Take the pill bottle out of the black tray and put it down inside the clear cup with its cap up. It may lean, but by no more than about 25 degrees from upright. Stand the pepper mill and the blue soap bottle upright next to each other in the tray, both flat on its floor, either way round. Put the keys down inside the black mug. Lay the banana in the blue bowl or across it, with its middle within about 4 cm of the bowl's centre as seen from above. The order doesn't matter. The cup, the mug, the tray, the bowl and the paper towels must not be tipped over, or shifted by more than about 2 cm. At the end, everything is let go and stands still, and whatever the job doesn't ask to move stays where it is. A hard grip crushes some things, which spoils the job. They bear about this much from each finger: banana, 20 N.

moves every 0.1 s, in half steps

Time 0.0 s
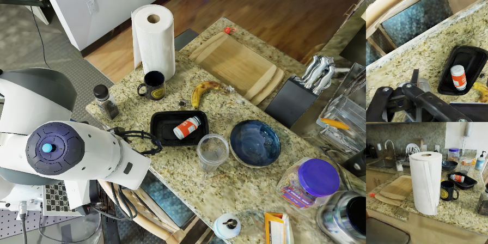C562 R471658308511595528468476592087e344598301

R519500522495496504475
R537500546490492508475
R548498557489490511477
R563500568486488514488
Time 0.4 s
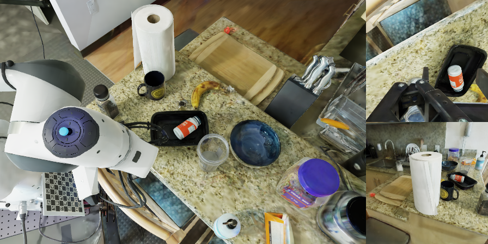C562 R474659313508596526465478591063e348597302

R567502568483488517500
R573502570484488519500
R560500554485490517500
R562504553485490517500
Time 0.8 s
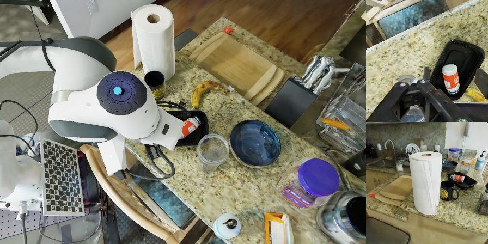C562 R483660324500598520460482590061e362595307

R562508555485490517500
R564510561485488517500
R555508552486492514500
R557514553486492514500
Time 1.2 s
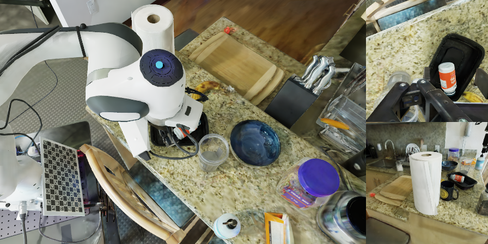C562 R490663332493599514456484588061e375595312

R558520555484490515500
R562524560484490515500
R554518550485492512500
R556526549485492512500
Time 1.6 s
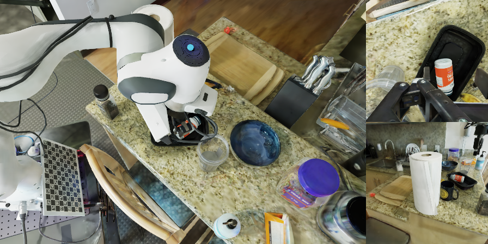C562 R497668341486599508452486586061e387598318

R558530548484490513500
R559534552484490513500
R551528542485492510500
R553534544485492510500
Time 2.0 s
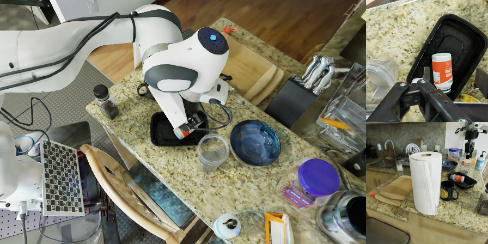C562 R503674349481598502448488585061e398603324

R553538544485492510500
R556544549484490513500
R548534541485492510500
R551542542485492510500
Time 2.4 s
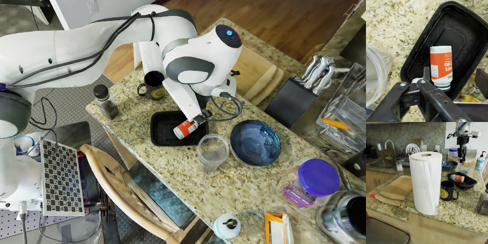C562 R509682355476597496445489583061e409610330

R550542541487492510500
R549542539486492508500
R546540536488494507500
R536524527489496504500
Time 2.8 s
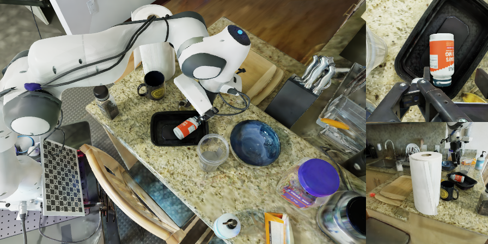C562 R514690361472595491442490581061e418619335

R532518522491496504500
R528510517491496504500
R525508516493496503500
R523508515493498503500
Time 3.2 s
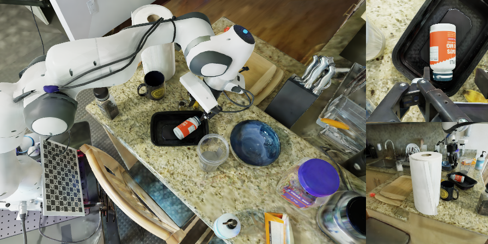C562 R517693364470595488440491580061e423625338

R520508514494498502500
R519506510494498502500
R517506511494498502500
R516504509494498502500
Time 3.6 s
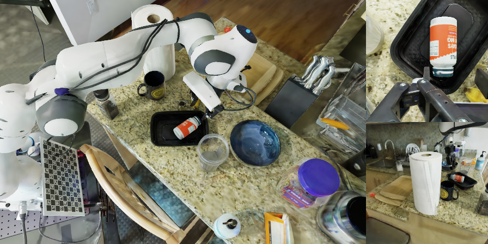C562 R519695366469594486440491579061e427630340

R514504508
R512500504
R509496501
R506492500
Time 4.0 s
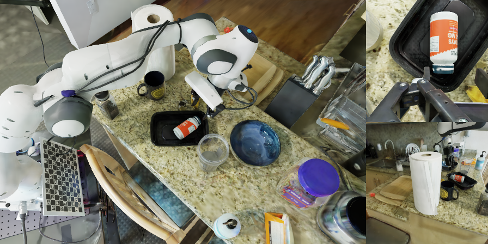C562 R520697367468594485439492579061e429634341

R506490498
R503490497
R503492497
R502496499
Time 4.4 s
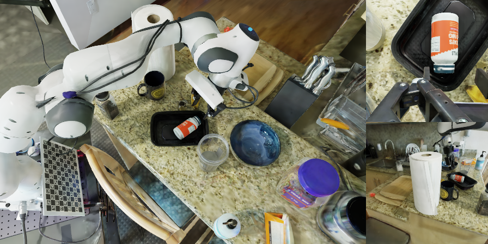C562 R520696367469594484439493579061e429635341

hold
hold
hold
hold
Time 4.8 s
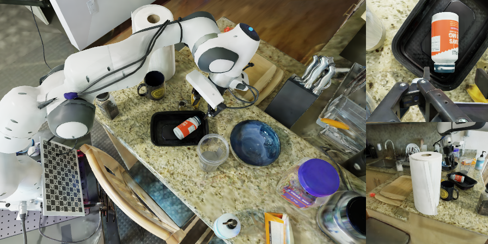C562 R520696367468594484439493579061e430636341

hold
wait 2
R489526494493498498500
R479554489487498499500
R474568489485498499500
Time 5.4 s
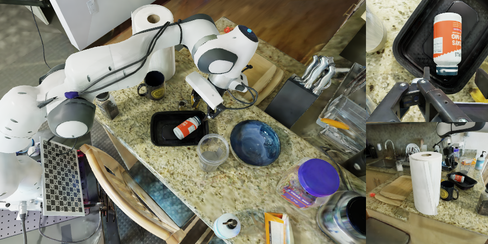C562 R520699366468593481439495579061e429635341

R467582487487498499500
R462584480490500497500
R462576474495500498500
R464556473
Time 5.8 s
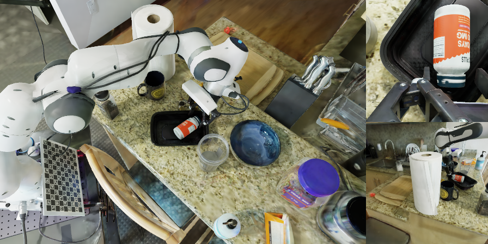C562 R517712365468591476438499579061e427633343

R466536474
R476516482
R480504486
R486498491
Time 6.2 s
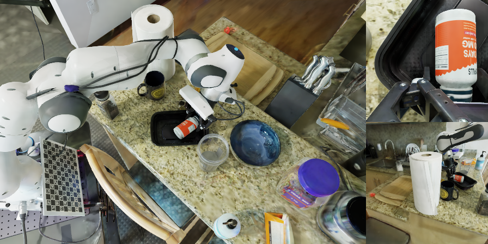C562 R515716363467591476439499579061e426631342

R488498492
R491498493500500494474
R493500492500500494474
R490502491499500498477
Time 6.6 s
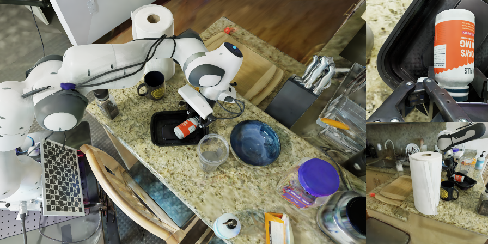C562 R515715364470592476438500579051e424629342

R486506491500500500485
R486510492499500503486
R492512495499500503486
R495508498
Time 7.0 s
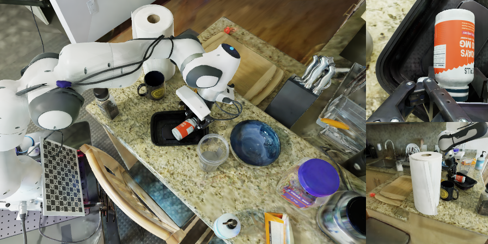C562 R513715362469592476439500579050e422627342

R500504500
R500504500
R503504501
R503472501
R503440501
R503412501
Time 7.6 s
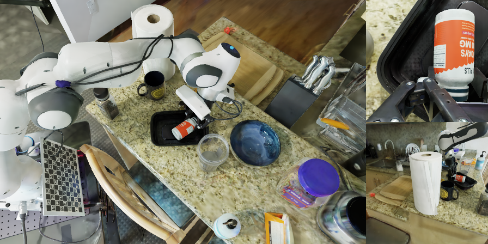C562 R513713362470592476439500579050e422626342

R500390500
R500410500
R500440500
R500470500
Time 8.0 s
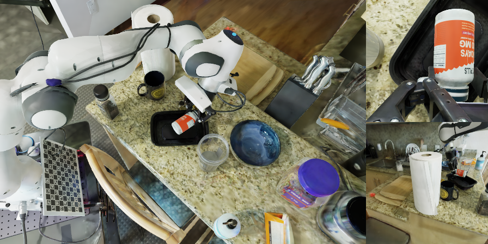C562 R513702363471593476439501579050e421624341

R501488497
R501492497
R504492499
R507494502
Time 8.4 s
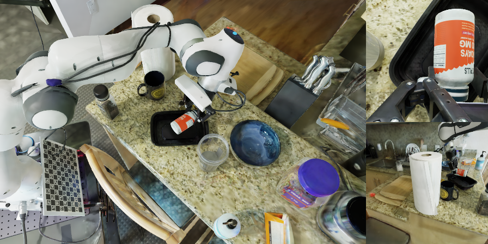C562 R512701363469592476439500579050e421625341

R509496501
R506498500
R504500499
hold
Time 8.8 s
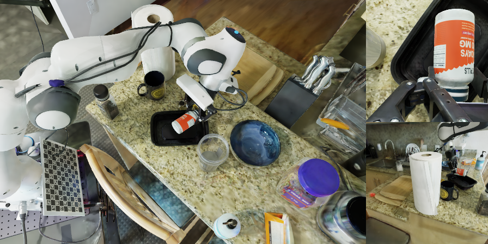C562 R513701363469592475438500579050e422626342

hold
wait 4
R503472492509500490490
R510444481515502479490
R517412467524502467490
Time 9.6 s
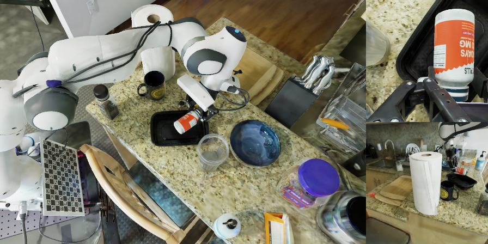C562 R516697361473594477438501579050e420623340

R515390456532502460490
R507382452535502456490
R499388453539502457490
R494400457539502457490
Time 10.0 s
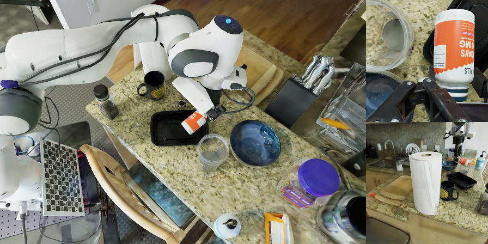C562 R522679354494599491439504579050e409610331

R494412462539502457490
R496424463539502457490
R499430464538502455490
R501440463538502455490
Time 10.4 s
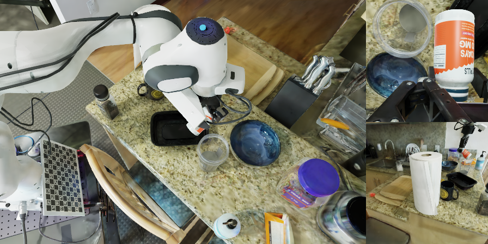C562 R525666348513599505440504580050e397602323

R502446461538504455490
R502454461538504455490
R503458458538504453490
R504468455538502453490
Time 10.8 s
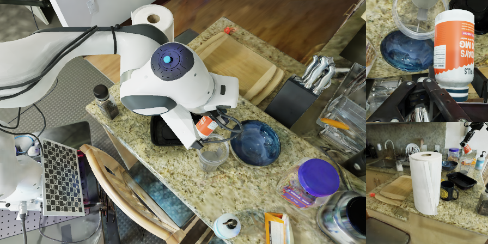C562 R529655341537590524442503581050e385597316

R507474452536504454490
R509486447536504454490
R514494441534506455490
R509522447528506461490
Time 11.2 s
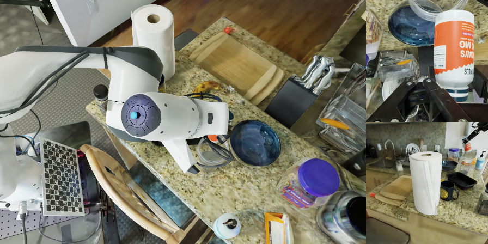C562 R533652333555574538442501581050e379596313

R504546455522506468490
R498572473514506480490
R492588486506506489490
R493596492502506495490
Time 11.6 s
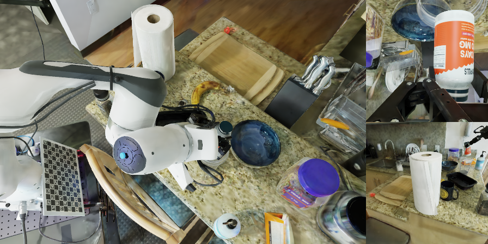C562 R534660330561565544442500581050e379596312

R497596493500506496490
R498576490499508496490
R499566487497508497490
R499556487497508499490
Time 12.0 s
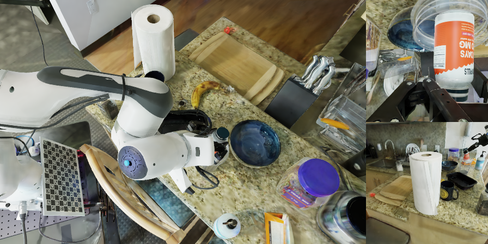C562 R534670330562565545441500581050e382597314

R497550486499508498490
R497546486499508498490
R496542484499508498490
R496532484499508498490
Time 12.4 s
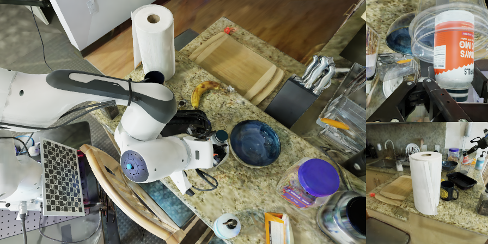C562 R534676331562564545441500581050e385597315

R496530484497508499490
R496530484497508499490
R494532485497508499490
R494534485499510498490
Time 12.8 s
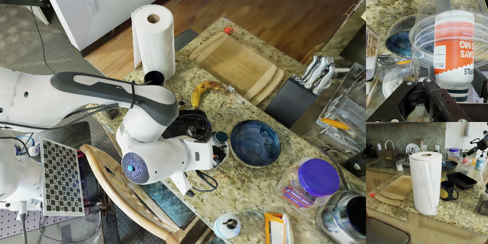C562 R534678331562564545441500581050e386598315

R494530485498510501490
R494524485498510501490
R494518485498508501490
R494514485497508499490
